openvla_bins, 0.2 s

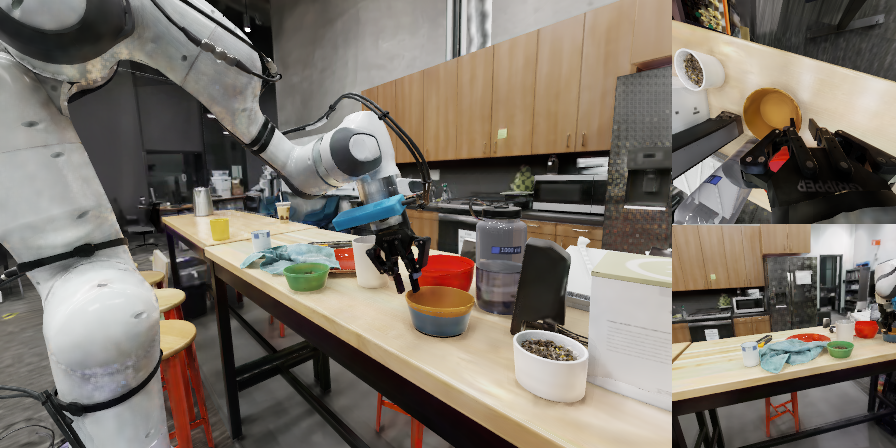R 140 122 633, 26 96 -1, -75 21 63, 30. Camera 294, -6 -99 -16

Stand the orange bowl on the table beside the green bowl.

128 128 128 128 129 128 0
